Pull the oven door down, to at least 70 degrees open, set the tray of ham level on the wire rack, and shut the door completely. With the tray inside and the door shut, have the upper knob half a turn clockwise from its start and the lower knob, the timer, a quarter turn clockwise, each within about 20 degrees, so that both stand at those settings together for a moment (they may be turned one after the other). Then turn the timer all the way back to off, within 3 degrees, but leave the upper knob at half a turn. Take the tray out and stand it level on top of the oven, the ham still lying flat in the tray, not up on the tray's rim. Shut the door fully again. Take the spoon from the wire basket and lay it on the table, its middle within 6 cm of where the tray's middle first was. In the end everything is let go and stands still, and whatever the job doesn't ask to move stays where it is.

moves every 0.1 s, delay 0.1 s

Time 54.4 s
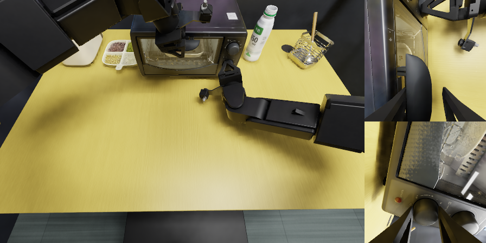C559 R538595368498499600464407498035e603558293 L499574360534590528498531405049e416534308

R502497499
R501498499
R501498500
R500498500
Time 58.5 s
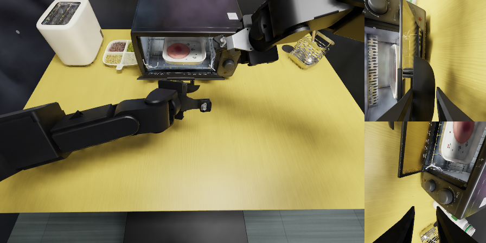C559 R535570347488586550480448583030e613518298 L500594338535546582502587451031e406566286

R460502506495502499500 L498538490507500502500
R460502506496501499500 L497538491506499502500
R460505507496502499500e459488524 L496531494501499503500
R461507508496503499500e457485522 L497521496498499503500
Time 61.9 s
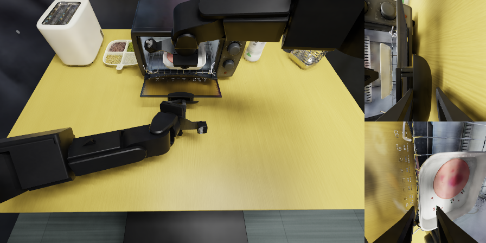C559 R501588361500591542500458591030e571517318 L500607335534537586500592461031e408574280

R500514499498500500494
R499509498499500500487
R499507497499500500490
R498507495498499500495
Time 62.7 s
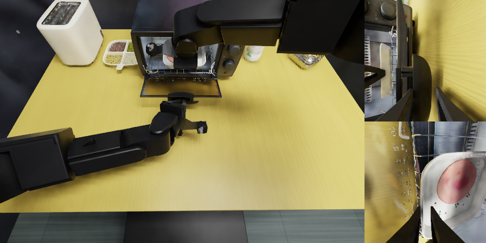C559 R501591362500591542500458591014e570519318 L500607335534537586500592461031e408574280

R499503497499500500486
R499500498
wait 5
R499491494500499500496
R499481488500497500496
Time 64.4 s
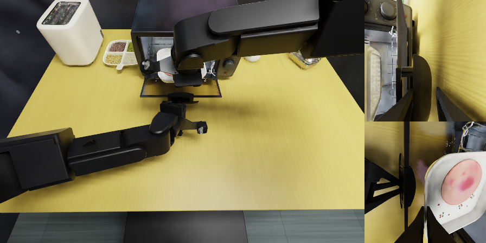C559 R500585339495592539489461591004e577515317 L500607335534537586500592461031e408574280

R509484468501495500496
R507485477502496501496e507478497
R506468483502497501496e505462496
R509450484503497499496
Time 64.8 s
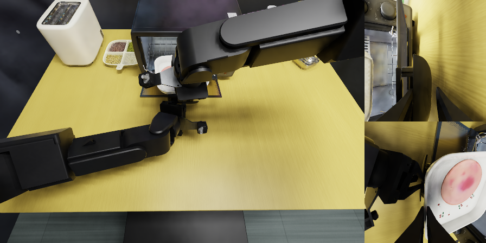C559 R502582327493593537484463591004e579512316 L500607335534537586500592461031e408574280

R504458492504498501496
R503478499503499502496e507482495
R505493503e505491497
R505493504
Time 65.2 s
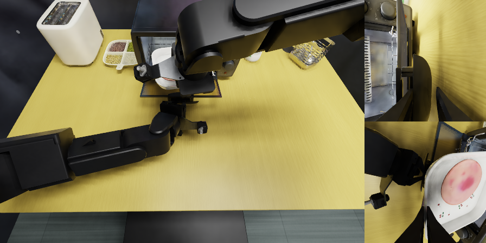C559 R502572323493592538482462591004e580503315 L500607335534537586500592461031e408574280

R505492504
R505492504
R505494503
R503497502
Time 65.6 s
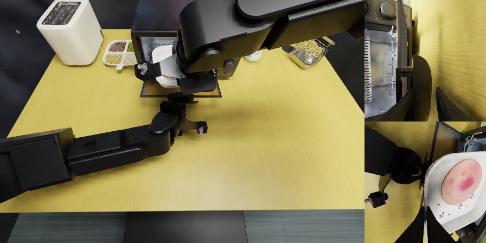C559 R503571323493592539482461590004e580501314 L500607335534537586500592461031e408574280

hold
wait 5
R504476504
R507454507
R504453526504503502497
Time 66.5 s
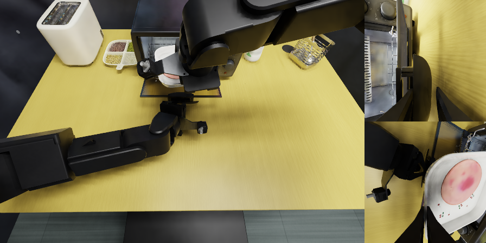C559 R505567323494593536481463591004e582498313 L500607335534537586500592461031e408574280

R498470538504504503497e498466491
R499489543500506501496e490475496
R504495548501507498496
R495497547501506500497
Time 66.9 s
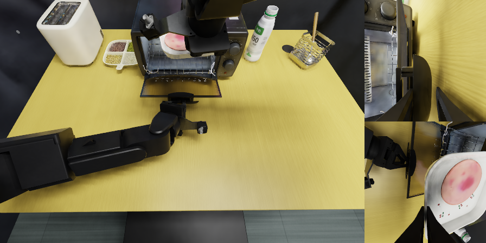C559 R507557334494592539485460591004e584487310 L500607335534537586500592461031e408574280

R493502544501506500496
R494504531500505500496
R496505531500504500496
R496506535499503500496e481501506
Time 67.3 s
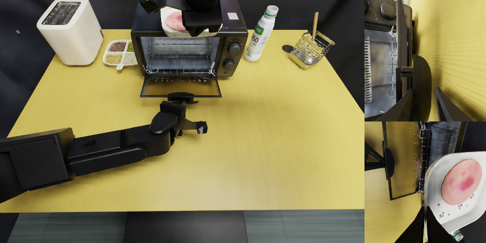C559 R506555348495591541490459591004e580486310 L500607335534537586500592461031e408574280

R495507543500505500496e477504508
R497505532500505499496
R496504532500505500497
R495507533499504500496
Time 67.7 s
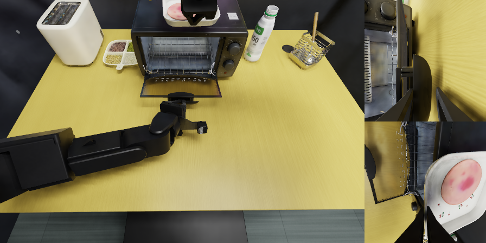C559 R506555360497591541493459591004e575486312 L500607335534537586500592461031e408574280

R494508537500505500497
R497508532500505500496
R498510526500504500496
R497511521499503500496
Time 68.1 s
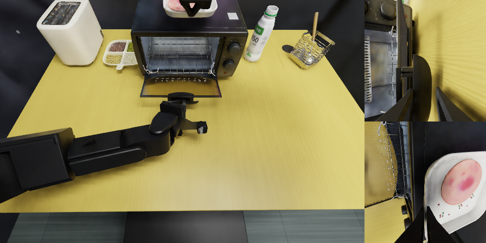C559 R505555371498591542497458591004e569487313 L500607335534537586500592461031e408574280

R497512516
R496511513
R497510511500502499497
R496510510
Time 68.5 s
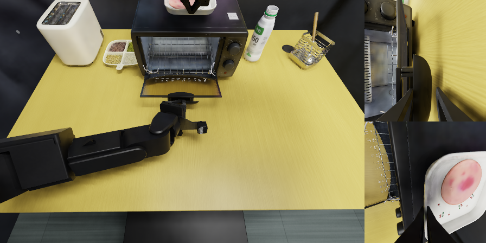C559 R505557376498591541498459591004e566489314 L500607335534537586500592461031e408574280

R495513505
R495515503
R496516501
R496513501
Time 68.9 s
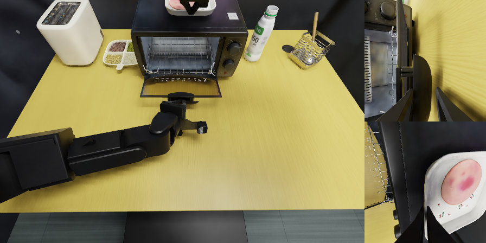C559 R505559378499591541499458591004e565490315 L500607335534537586500592461031e408574280

R495509500
R495507501
R495507501
R495507501
R495507501
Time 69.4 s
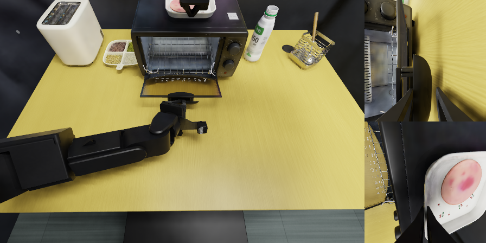C559 R505560378499591541498459591004e564491315 L500607335534537586500592461031e408574280

R496506500
R499503500
hold
hold
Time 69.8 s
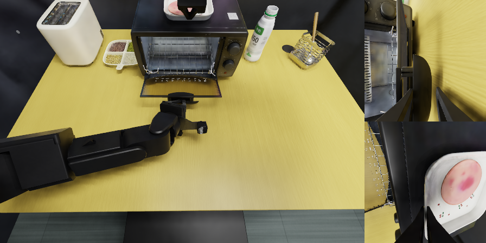C559 R504561378500591541498459591004e563492316 L500607335534537586500592461031e408574280

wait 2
R500500500500500500518
R500500500500500500519
R500500500500500500515
hold
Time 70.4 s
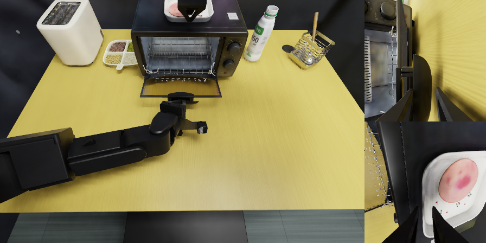C559 R504561378500591541498459591020e563492316 L500607335534537586500592461031e408574280

hold
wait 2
R500487494
R500474488
R510470482502502504500
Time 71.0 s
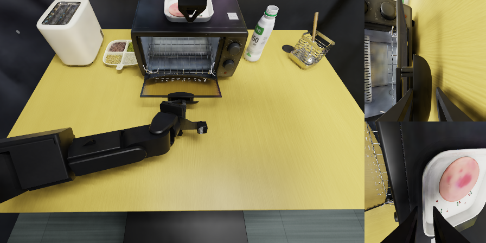C559 R504561377501592540499460592021e564491315 L500607335534537586500592461031e408574280

R523468483505505507500
R531478485503505507500
R531488484503505507500 L500492500496500500500
R528489483504506508500 L500484501492501500500
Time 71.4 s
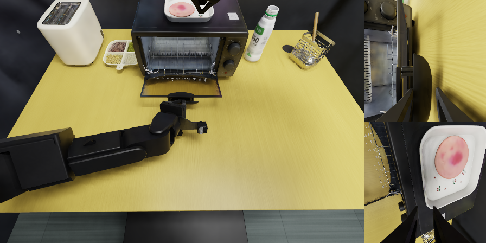C559 R513553373499589545510456589021e577487312 L500607334534539586500591459031e407573281

R533488481505506508500 L502474503492501499500
R524489488504503505500e537504487 L499476505
R523490488504503505500e535507486 L499476507497500499500
R525492490505506508500 L499472509494500499500
